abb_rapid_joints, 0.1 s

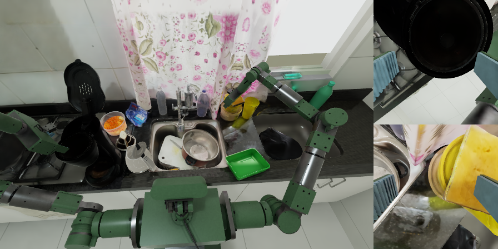R joints 37 63 -21 -66 111 79 -4, 614 -317 417, 39 8 -92, 61 -77 19, 86. L joints -81 38 9 -98 -137 124 -14, 255 470 598, 31 2 -95, -65 -73 -22, 86. Camera -118 -23 1122, 63 -2 -78, -5 -100 -2
T_ROB_R: MoveAbsJ [37.2,63.4,-21.1,-66.4,111.4,79.3,-3.6], vmax, fine, tool0;
T_ROB_R: g_MoveTo 85.6;
T_ROB_L: MoveAbsJ [-80.5,37.8,8.8,-97.5,-137.2,124.2,-13.7], vmax, fine, tool0;
T_ROB_L: g_MoveTo 85.9;

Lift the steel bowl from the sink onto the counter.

T_ROB_R: MoveAbsJ [43.0,65.4,-23.0,-78.3,110.8,80.8,-12.8], vmax, fine, tool0;
T_ROB_R: g_MoveTo 85.8;
